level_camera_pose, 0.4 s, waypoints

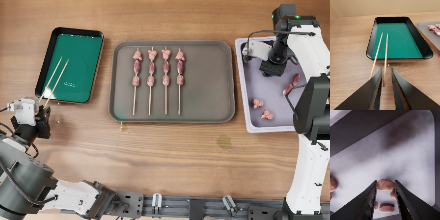R 306 856 406, 0 100 0, 37 0 93, 37. L -413 824 265, 13 54 83, 99 0 -15, 19. Camera 880, -4 95 30, 100 4 0
R576714351500600500537500593037 L397706316513554583599500485019

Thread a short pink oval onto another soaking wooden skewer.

R575714351500600501537499593054 L397706316513554584599500485020
